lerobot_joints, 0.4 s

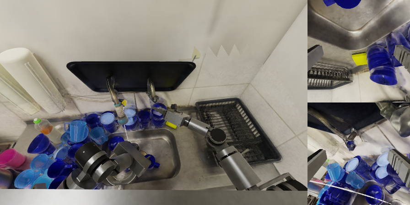R joints 121 -90 -114 -62 90 35 -35, 500 -23 401, 56 82 -10, 55 -46 -70, 67. L joints -90 -100 -45 109 15 -81 1, 331 51 273, 51 -30 -81, 63 77 12, 78. Torso joints 152. Base. Camera 81 -2 923, 66 0 -75, 1 -100 0
{"right_j1.pos": 121.4, "right_j2.pos": -90.2, "right_j3.pos": -113.7, "right_j4.pos": -61.9, "right_j5.pos": 90.2, "right_j6.pos": 35.2, "right_j7.pos": -35.0, "right_grip.pos": 86, "left_j1.pos": -90.2, "left_j2.pos": -100.5, "left_j3.pos": -45.0, "left_j4.pos": 109.0, "left_j5.pos": 15.0, "left_j6.pos": -80.6, "left_j7.pos": 0.7, "left_grip.pos": 99, "t1.pos": 152.0, "forward.pos": 0.0, "left.pos": 0.0, "turn_left.pos": 0.0}

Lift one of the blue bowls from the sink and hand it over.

{"right_j1.pos": 121.4, "right_j2.pos": -90.2, "right_j3.pos": -113.8, "right_j4.pos": -61.9, "right_j5.pos": 90.2, "right_j6.pos": 35.2, "right_j7.pos": -35.0, "right_grip.pos": 85, "left_j1.pos": -90.2, "left_j2.pos": -100.5, "left_j3.pos": -45.0, "left_j4.pos": 109.0, "left_j5.pos": 15.0, "left_j6.pos": -80.6, "left_j7.pos": 0.7, "left_grip.pos": 100, "t1.pos": 152.0, "forward.pos": 2.7, "left.pos": -10.7, "turn_left.pos": -2.2}
